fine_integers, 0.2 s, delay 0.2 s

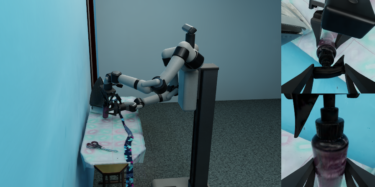R 535 -49 72, 96 27 -7, 28 -92 26, 42. L 524 -22 162, 9 -25 -97, -53 81 -25, 48. Camera 507 1792 861, -11 -93 -34, -99 11 0
53515,-4903,7156,-22118,-6078,-21332,4217,52377,-2170,16228,-8770,29734,-4106,4771

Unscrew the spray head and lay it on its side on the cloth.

53478,-4858,7122,-22122,-6029,-21287,3252,52226,-2034,16212,-15714,27494,-4009,492
